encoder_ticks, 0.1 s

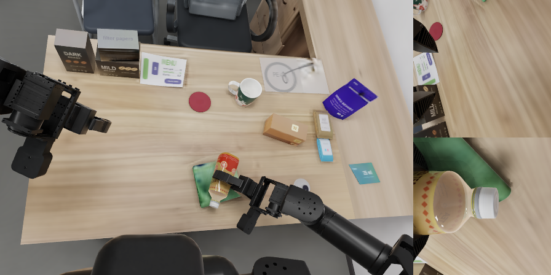R joints -53 -105 87 -136 42 -12 12, 297 -253 62, 44 51 -74, 29 70 65, 76. L joints -112 48 -86 -102 -1 -62 -81, 412 122 315, 30 -19 -94, 47 88 -2, 54. Camera 151 -3 946, 31 -22 -92, -8 -97 21
1446,855,3037,497,2527,1909,2188,76,769,2590,1075,886,2032,1344,1128,54

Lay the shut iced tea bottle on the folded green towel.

1448,858,3041,499,2528,1913,2188,34,769,2590,1075,886,2032,1344,1128,55
